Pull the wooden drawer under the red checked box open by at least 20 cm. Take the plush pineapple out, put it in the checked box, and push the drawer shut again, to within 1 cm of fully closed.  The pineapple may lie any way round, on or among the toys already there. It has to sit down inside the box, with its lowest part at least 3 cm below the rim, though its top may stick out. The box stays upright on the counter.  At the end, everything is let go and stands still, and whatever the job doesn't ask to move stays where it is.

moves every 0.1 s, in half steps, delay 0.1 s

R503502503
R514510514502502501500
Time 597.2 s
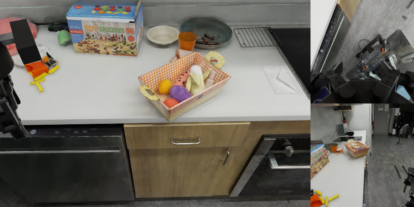C548 R437591318499600496550497413085

R529522529506506502500
R550538548509510504500
R572558568514514503500
R594578583517516505500
R615596594521520506500
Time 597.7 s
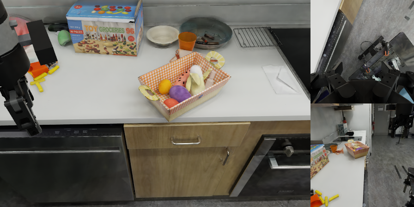C548 R442595323498600500547501412085

R634612601525522508500
R651628601529524507500
R663642598532528506500
R673654589535528505500
R680664577536530506500
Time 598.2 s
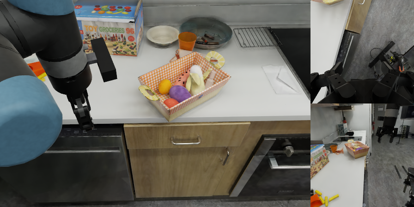C548 R463611339496599514536515408085

R682670562539530505500
R682674545540530503500
R676676528540530503500
R666674510540530501500
R654670493539528499500
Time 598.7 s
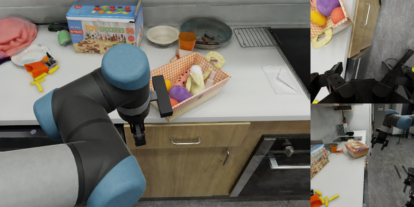C548 R488633348498595532523532408085

R640662479539528499500
R624652466538526496500
R606642456536524495500
R589628450535522494500
R573616447533522494500
